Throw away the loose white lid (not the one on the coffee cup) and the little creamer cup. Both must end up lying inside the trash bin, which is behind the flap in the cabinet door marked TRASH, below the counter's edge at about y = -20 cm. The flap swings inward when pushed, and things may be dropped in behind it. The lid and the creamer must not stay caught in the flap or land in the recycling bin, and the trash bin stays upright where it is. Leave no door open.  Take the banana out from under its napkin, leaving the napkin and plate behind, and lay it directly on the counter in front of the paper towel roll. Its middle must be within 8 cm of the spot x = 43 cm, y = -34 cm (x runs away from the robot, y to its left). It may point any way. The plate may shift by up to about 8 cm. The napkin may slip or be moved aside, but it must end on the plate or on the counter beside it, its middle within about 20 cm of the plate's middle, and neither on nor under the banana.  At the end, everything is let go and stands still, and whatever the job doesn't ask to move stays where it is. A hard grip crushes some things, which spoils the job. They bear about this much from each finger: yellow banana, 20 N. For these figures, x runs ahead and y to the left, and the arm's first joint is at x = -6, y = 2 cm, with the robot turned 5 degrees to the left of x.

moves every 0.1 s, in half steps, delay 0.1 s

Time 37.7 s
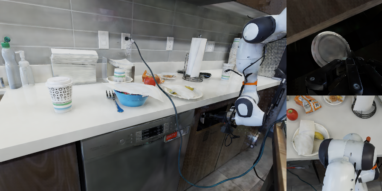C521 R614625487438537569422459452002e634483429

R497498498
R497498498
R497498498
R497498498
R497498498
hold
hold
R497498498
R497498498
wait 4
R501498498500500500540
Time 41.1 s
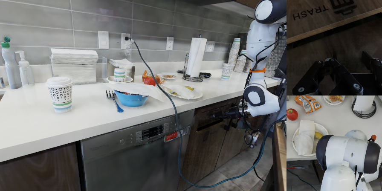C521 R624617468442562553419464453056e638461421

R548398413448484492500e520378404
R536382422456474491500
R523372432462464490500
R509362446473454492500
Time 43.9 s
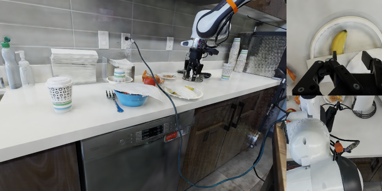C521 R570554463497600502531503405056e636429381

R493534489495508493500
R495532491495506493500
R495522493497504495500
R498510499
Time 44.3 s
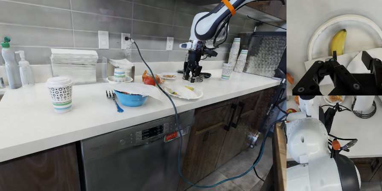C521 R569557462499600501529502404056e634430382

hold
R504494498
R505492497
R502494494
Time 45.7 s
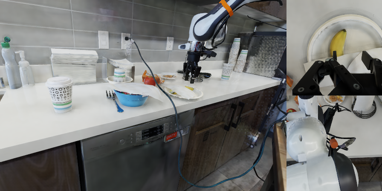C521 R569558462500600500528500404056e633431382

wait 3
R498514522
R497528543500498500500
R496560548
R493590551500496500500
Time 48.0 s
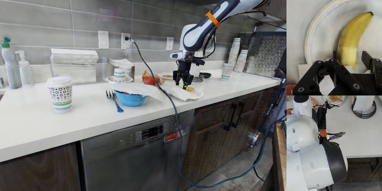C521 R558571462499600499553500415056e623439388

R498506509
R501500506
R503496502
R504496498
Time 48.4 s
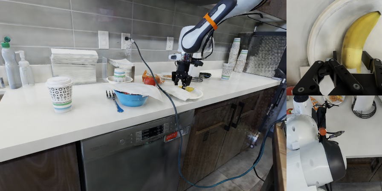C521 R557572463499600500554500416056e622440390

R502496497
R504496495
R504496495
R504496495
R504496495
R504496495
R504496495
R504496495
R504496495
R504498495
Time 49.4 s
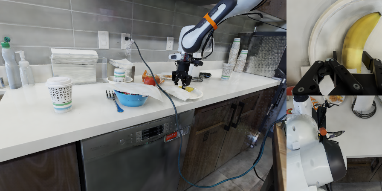C521 R557572464499600500554500416056e622440390

R502500497
hold
hold
hold
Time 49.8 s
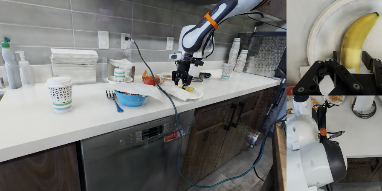C521 R558572463500600500554500416056e622440390

hold
R500500500501500498480
R500500500501500498480
R500498500500502500483
R498498499502502501493
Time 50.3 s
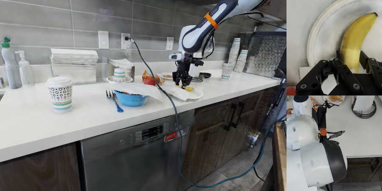C521 R558572463500600500554500416039e622440390

hold
hold
R502484504508500493500
R505468509516500487500
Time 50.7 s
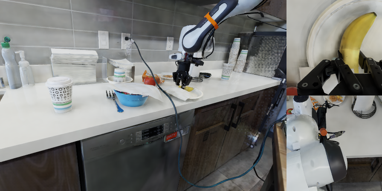C521 R558572463500600500554500416036e622439389

R513450516523500477500
R519436518528500471500
R529428528530500468500
R536426536533500468500
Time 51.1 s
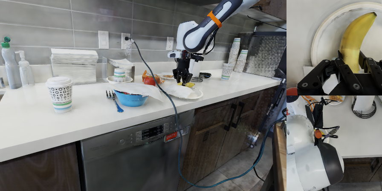C521 R561565465513598514554504416036e622437385

R548428553533502468500
R557428563533502468500
R563438572524502476500
R563446575515502484500
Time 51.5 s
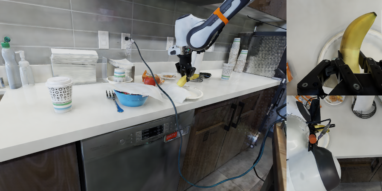C521 R568556471527592527555509417036e623435381

R552460564507502491500
R540470552505500494500
R521480532
R507486521500496497500
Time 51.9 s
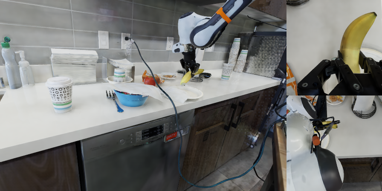C521 R576551479532589532553511416036e624434381

R500490513500494497500
R499490512500494497500
R499490512500494497500
R499490512
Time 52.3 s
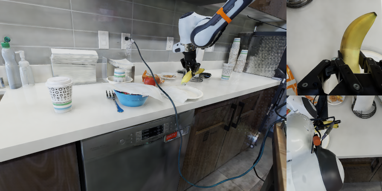C521 R577551480532589532554511416036e624434381

R499492512
R498494509
R501496506
hold
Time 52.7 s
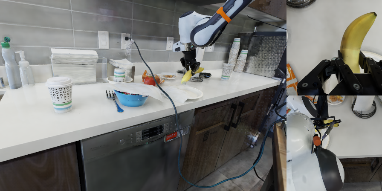C521 R576550481532589533556510418036e624434381

hold
hold
hold
R520504510492504507500
R539506518487506513500
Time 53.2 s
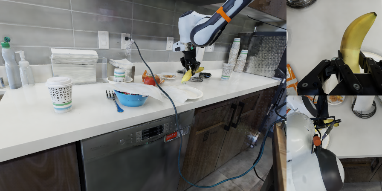C521 R577549481532589532556510418036e625434381

R575510534476510527500
R601510544469514539500
R618510550464514548500
R626510551465516554500
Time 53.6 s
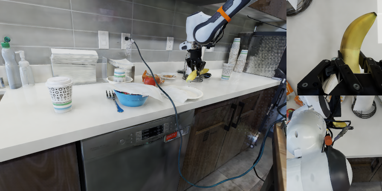C521 R589551487526595519550504414036e629434385

R621514547473512547500
R611520547478510541500
R601528544488506529500
R594536546492504519500
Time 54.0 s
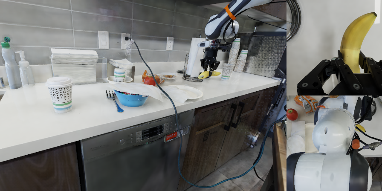C521 R613552496506600503544500410036e638434392

R587546548496502512500
R582552552498502509500
R570564550501502506500
R560572550502502504500
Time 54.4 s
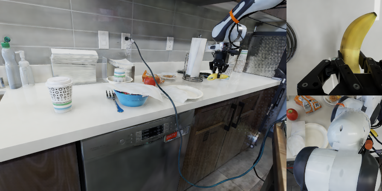C521 R629557502502600499543498410036e641436398

R542578543503502505500
R527580539503504505500e501542554
R512570533505504507500e503536545
R503558528505504507500
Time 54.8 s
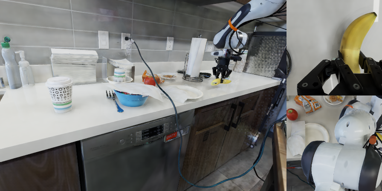C521 R639568506502600498543497410036e641441405

R497538523506502505500
R492522519506502505500
R489512517505504507500
R488508516505504507500
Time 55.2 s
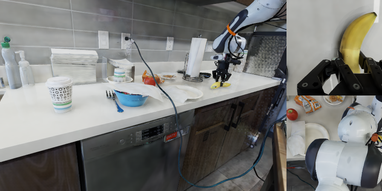C521 R640572507503600498544497410036e641443408

R489508514505504507500
R493508512505502504500
R497508508
R498508503
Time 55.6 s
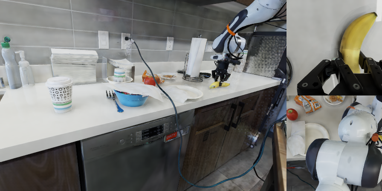C521 R638572508500600500543500410036e641444408

R499508502
R500506500
R500504500
R500504500500500500526
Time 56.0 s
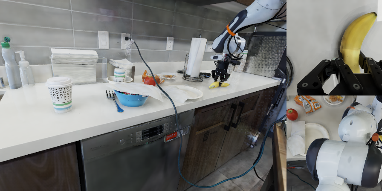C521 R638572509500600500543500410036e641444408

R498504499500500500526
R500502497500500500523
R501498498500500500514
R501492498
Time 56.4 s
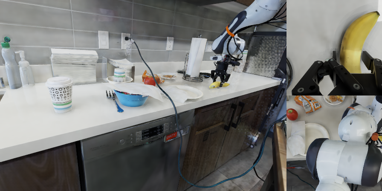C521 R638574509500600500543500410059e641444409

R501490498
R501468498
R501444496
R502410478
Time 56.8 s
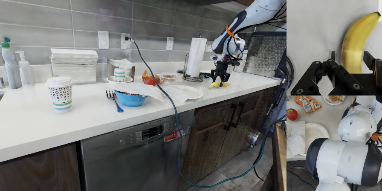C521 R638572510500600501543501410062e641444408

R505382458
R509374421
R511380386494502498500
R508396354492502497500
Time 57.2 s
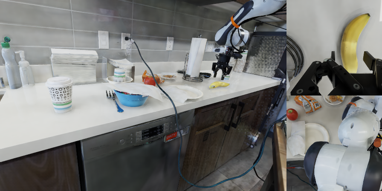C521 R638558509498600503543504410062e644438401

R509410334492502497500
R509420324494504495500
R509424321495504496500
R509432334
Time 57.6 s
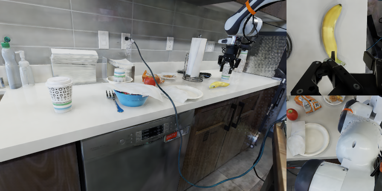C521 R638545492499600502544502410062e652427385

R509440349
R510456378
R510468403
R508484432
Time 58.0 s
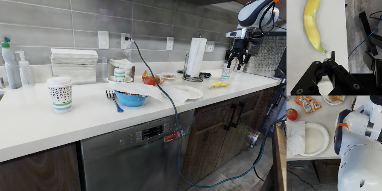C521 R638536475498600502543503410062e662421368

R507494452497502495500
R507500465497502495500
R507502472495502493500
R507502475495502493500
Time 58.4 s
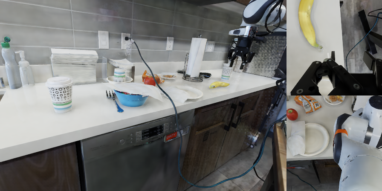C521 R638534471497600502543503410062e666421363

R509502476495502493500
R505500481497502495500
R504498485
R503498492
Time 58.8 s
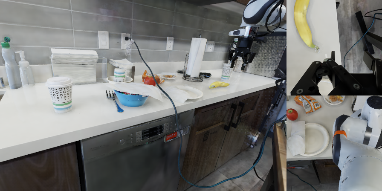C521 R639535469500600500543500410062e666421363

R502498497
hold
hold
hold
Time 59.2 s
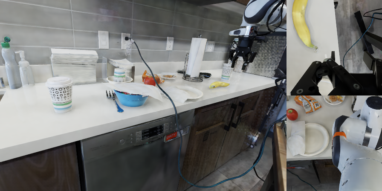C521 R639534468500600500542500409062e667421362

hold
hold
hold
hold
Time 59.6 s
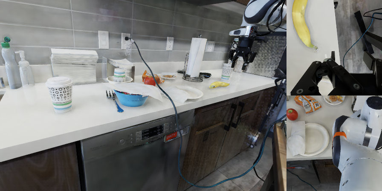C521 R639534468500600500542500409062e667421362

hold
hold
hold
hold
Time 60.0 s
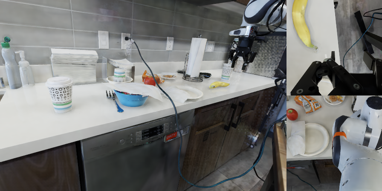C521 R639534468500600500542500409062e667421362

hold
hold
hold
hold
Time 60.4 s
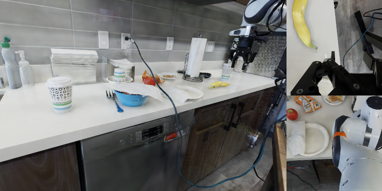C521 R639534468500600500542500409062e667421362

done
